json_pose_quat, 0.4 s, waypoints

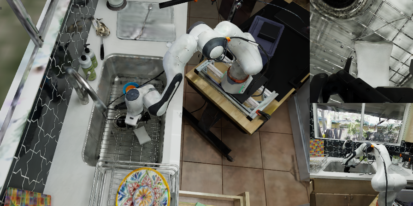R 645 -182 96, 1 9 -100, -96 29 1, 87. Camera 951 300 1492, -31 -34 -89, -75 66 0
{"arm": {"position": [0.645, -0.182, 0.096], "rotation": [0.033, -0.595, 0.802, 0.032], "gripper": 0.087}}

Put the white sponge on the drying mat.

{"arm": {"position": [0.659, -0.139, 0.071], "rotation": [0.033, -0.606, 0.794, 0.027], "gripper": 0.088}}
